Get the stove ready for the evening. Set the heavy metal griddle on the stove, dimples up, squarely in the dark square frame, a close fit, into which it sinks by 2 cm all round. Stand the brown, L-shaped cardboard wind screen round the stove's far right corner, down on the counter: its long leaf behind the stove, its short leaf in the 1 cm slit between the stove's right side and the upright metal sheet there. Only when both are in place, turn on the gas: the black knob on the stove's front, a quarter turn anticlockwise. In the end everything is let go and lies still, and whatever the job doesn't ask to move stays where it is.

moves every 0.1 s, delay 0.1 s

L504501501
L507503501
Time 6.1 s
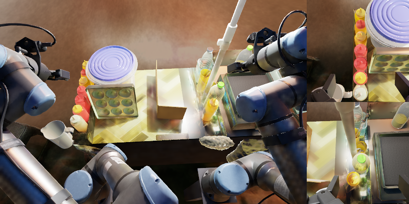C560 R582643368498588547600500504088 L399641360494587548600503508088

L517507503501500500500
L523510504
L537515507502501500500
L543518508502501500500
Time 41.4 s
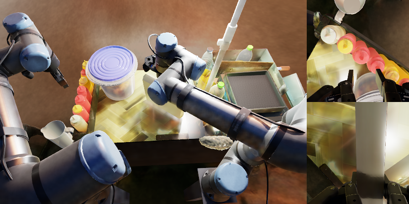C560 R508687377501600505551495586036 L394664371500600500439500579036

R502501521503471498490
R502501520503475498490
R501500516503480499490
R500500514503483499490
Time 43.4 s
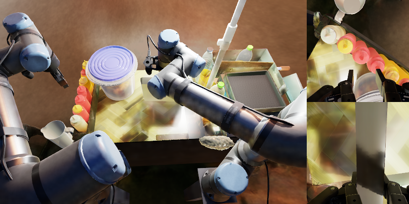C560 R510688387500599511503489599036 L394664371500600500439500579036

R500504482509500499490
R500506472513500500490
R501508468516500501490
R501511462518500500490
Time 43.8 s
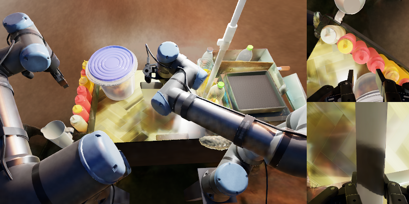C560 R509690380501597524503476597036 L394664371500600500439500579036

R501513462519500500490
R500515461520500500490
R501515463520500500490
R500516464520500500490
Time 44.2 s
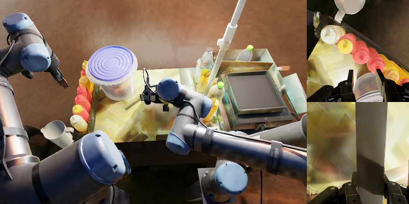C560 R509694366501589546503454589036 L394664371500600500439500579036

R501518465520500500490
R501521466520500500490
R501523468520500500490
R501525471519500500490
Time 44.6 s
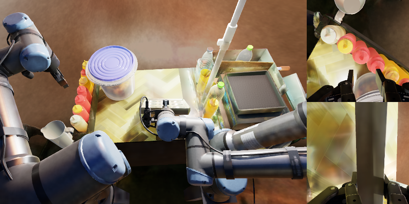C560 R508701353502575566502434575036 L394664371500600500439500579036

R501526473519500500490
R501527475518500500490
R501528476519500500490
R501531477519500499490
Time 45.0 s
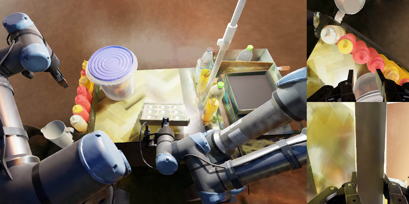C560 R508710344502558582502418558037 L394664371500600500439500579036

R502533477520500499490
R502534479520500499490
R502535481520499500490
R502535484520500499490
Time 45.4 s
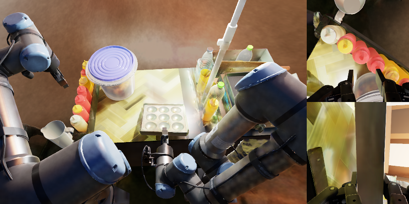C560 R508722335503537593502407537037 L394664371500600500439500579036

R502536486520500499490
R502533489518500499490
R502530492517500500490
R502523494513500500490
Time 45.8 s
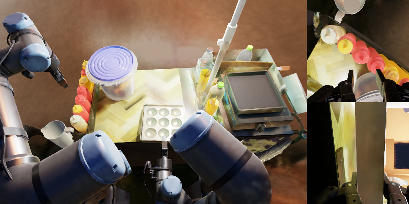C560 R507734330503514599501401514036 L394664371500600500439500579036

R502519496512500500490
R502511498508500499490
R502508500506500499490
R502502501
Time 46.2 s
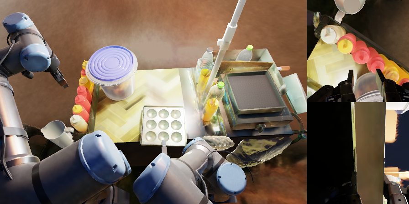C560 R507741328503502600501400502036 L394664371500600500439500579036

R502500502
R502498501
R502498501
R502498501
R502498502
R502498502
R501499501
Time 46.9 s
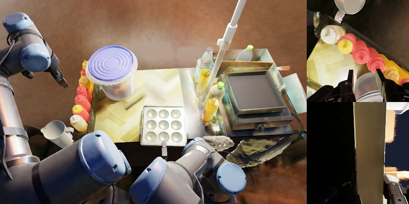C560 R508741328503500600500400500036 L394664371500600500439500579036

hold
hold
hold
R500500500500500500519
R500500500500500500519
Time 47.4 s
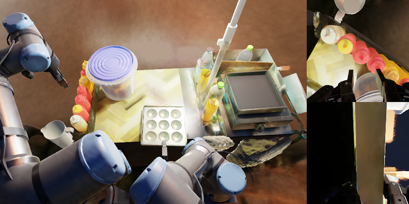C560 R508741328503500600500400500036 L394664371500600500439500579036

R500500500500500500519
R500501500500500500514
hold
hold
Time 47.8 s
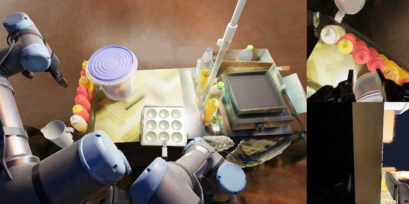C560 R508741328503500600499400500055 L394664371500600500439500579036

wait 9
R500500496 L503502499
R500499491 L506504497500498499500
R500498479499500501500 L516511492499495498500
R500497471 L523515489499493498500
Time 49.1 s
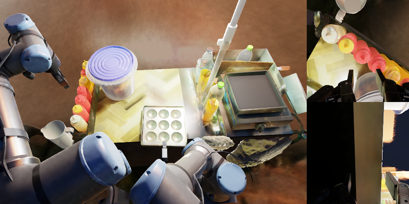C560 R508741326503500600500400500055 L395665371501600500438500578036

R498492464495501504500 L536522483498490497500
R497488463493501506500 L542526481499488497500
R496478471487503511500 L549530477498485496500
R495472480484504513500 L551531477498485496500
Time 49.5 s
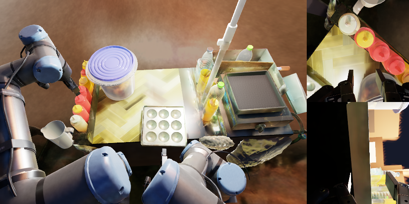C560 R507738314504506600506400506055 L408673364504600498428504570036

R495463499478507518500 L552531476497485496500
R495459510476509521500 L551531477497485497500
R500456525473513525490 L550531477497485497500
R503457530472515526490 L551532477497485497500
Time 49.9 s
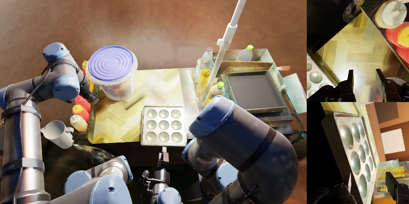C560 R505725314508533594530409529055 L426684355509600496417510555036

R512463539470518527483 L552533476497485496494
R517468543470520527492 L553533475496485496494
R524479549470522526486 L552532476496485496492
R526486550471522525493 L551531476496485497500
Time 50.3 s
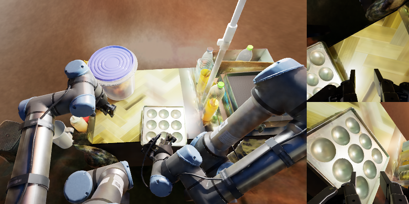C560 R510712327510567573567441545038 L444696346514599494409516538030

R527496549474521522489 L545528479496487497500
R526500546476520519495 L541525481496488498500
R525506544478520515495 L536523484497490498500
R525507544478520514500 L535524484497490498500
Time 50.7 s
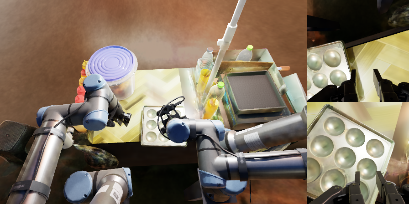C560 R520710344503589546590477537027 L460705338518598492404520522028

R526512546477521513500 L532526486497491498500
R527515548476521513500 L532529488496491498500
R527523545477520510500 L527533492497492499500
R526528540479518508500 L523536495497493499500
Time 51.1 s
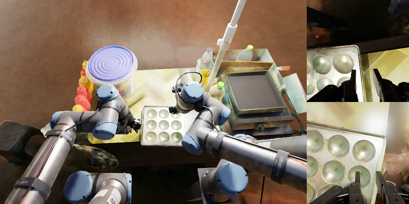C560 R530715360495598520599502515026 L471715332521597490403522510028

R521531528485513505500 L515533500498495499500
R516531520490509504500 L510530502499497499500
R511527509495504502500 L505524504
R509525506497502501500 L503521504
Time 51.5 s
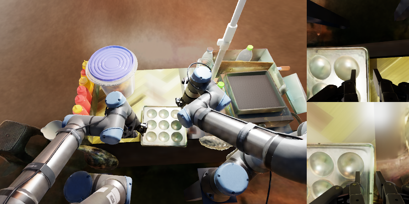C560 R537725370489599503599511498026 L477726332523597490403523504028

R506517502 L501514503
R504513501 L500510502
R502506500 L500505500
R501504499 L500503500
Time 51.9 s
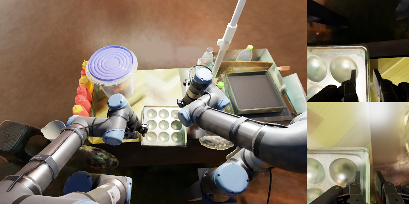C560 R539731371489599502599511497026 L477731333523597490403523504028

hold
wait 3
R500505499 L500505500
R499509499 L500509501
R499513499500500500495 L501514501499500500493
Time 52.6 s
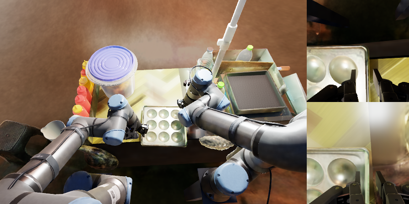C560 R540732371489599502599511497026 L477732333523597490403524503028

R499514499500500500495 L501516501499500500493
R500513499500500500493 L501515500500500500492
R500512499 L500512500
R500509500 L500509500
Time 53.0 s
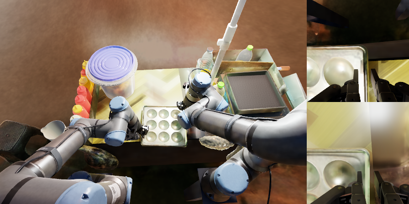C560 R539737371489599502599511497020 L477738334523597490403524503021

R500507500 L500507500
R500504500 L500504500
hold
hold
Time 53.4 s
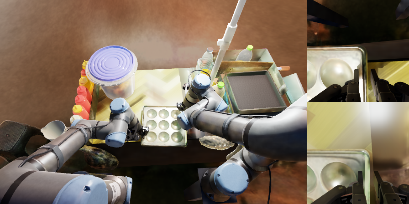C560 R539739371489599502599511497019 L477740334523597490403524503020

hold
R500500500500500500481 L500500499499500500480
R500500500500500500481 L500500499499500500480
R500500500500500500481 L500500500500500500481
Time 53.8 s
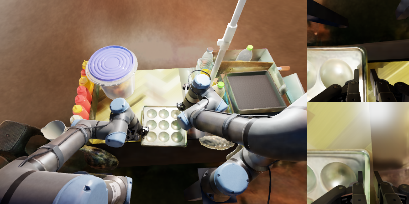C560 R539739371489599502599511497013 L477740334523597489403524503014

R500500500500500500494 L500500500500500500492
R500500500500500500493 L500499500500500500492
R500500500500500500493 L500500500500500500492
hold
L500500500
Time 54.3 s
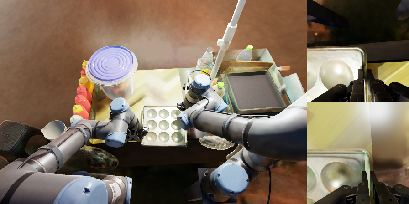C560 R539739371489599502599511497007 L477739333523597489403524503008

L500498499
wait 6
R500498500 L500497500
R500495500 L500495500
R500488500 L500488500
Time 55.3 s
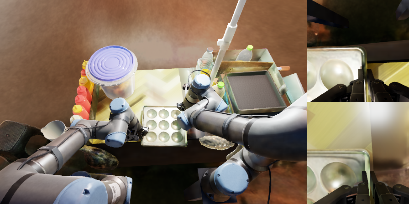C560 R539739370489599502599511497007 L477739333523597489403524503008

R500482501 L500483501
R501473501 L501474500
R502468501 L502469500
R504459500 L504461499
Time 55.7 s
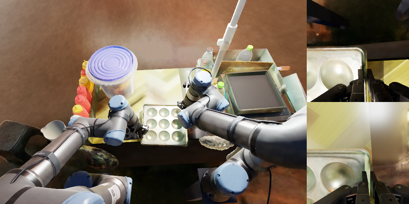C560 R540733370489599501599511497007 L478732333523597489403524503008

R505455500 L506457498
R510447498500499500493 L511449495500499500492
R514444497 L516445494
R522440495501498500493 L525441491500498500492
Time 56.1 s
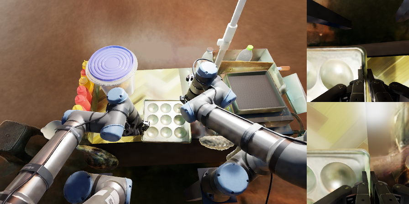C560 R542716369489599501599511498007 L480716332523597489403524503008

R528441494 L530442489
R535442493501498500493 L538444487500498500492
R539445492 L541446488500498500492
R545450493500498500493 L547452488
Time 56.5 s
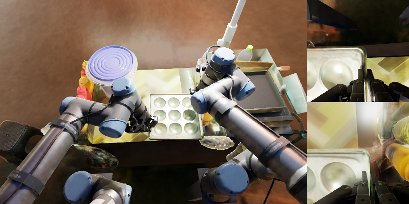C560 R552696366490599501599511500007 L492696327524597489403524501008

R549454494 L551456490500498500492
R556463496 L557465492
R560468497 L561470495
R564476500 L564478498
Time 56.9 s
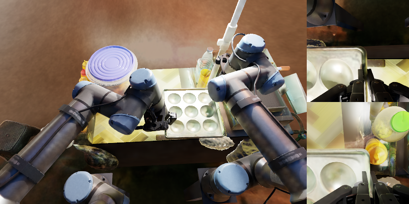C560 R570681363490599500599510501007 L510681323524597490403524499008

R566479503 L565482500
R567485506 L566488504
R568488508 L567490506
R568491512 L567493510500500499492
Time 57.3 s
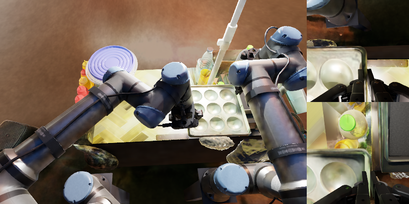C560 R594674363489599501599511501007 L534674323524597490403524499008

R567493514 L566494513
R566495520 L565497519
R565497524 L564499523
R561500532 L561502531
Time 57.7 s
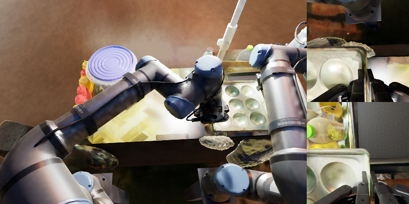C560 R618672367489599501599511501007 L558673327525596490403525499008

R559502537 L558503535
R554505543 L553506541
R551506546501499499493 L551507544
R546509551 L546511549
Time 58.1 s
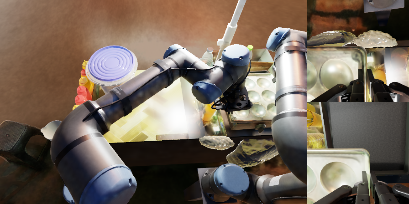C560 R639674379489599500599511501007 L579674339525596490403525499008

R544511553 L544513551
R540517553 L539518552
R538520552 L538522550
R531526545 L531528543
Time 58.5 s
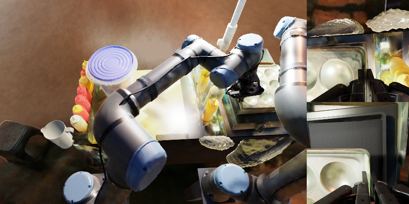C560 R655679397490599501599510502007 L596679357525596490403525498008

R526530539 L526531537
R517531527 L516532525500499500492
R513529521 L512530519
R507524511 L506525509
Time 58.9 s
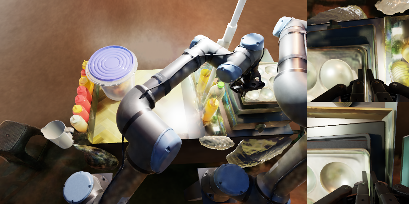C560 R664689409490599501599510502007 L605690369525596490403525498008

R504522507 L504523506
R502514503 L501516502
R502510502 L501512501
R501504501 L500505500
